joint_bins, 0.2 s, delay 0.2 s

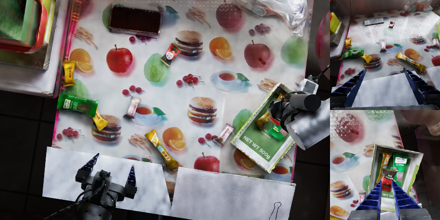R joints -61 -49 60 -78 -65 73 -30, 445 -235 85, 16 -5 -99, -30 -96 0, 27. L joints 50 19 -11 -140 10 27 93, 234 233 120, 79 -10 -60, -15 -99 -3, 103. Camera 363 105 1084, 4 1 -100, 15 -99 0

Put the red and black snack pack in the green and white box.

128 132 128 144 125 122 107 54 128 128 128 128 128 128 128 255
